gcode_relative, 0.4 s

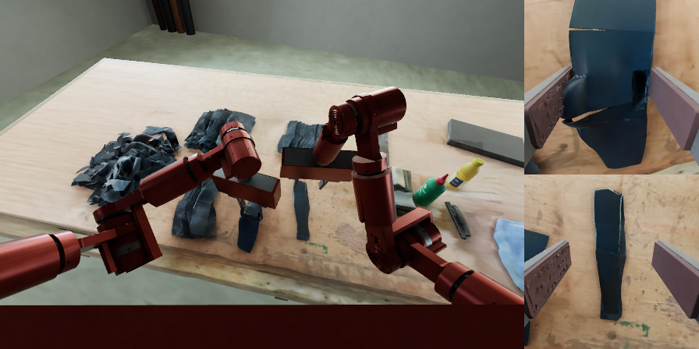R 482 -130 118, 31 -3 -95, -8 -100 0, 63. L 450 21 31, 4 -9 -99, -39 -92 7, 55. Base. Head 0 52. Camera 113 -2 616, 63 0 -78, 0 -100 0

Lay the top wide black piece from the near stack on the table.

T1 G91 G1 X0.0 Y0.0 Z0.0 A0.0 B0.0 C0.0 S62.2
T2 G91 G1 X3.7 Y0.1 Z-10.7 A0.3 B0.2 C0.3 S66.7
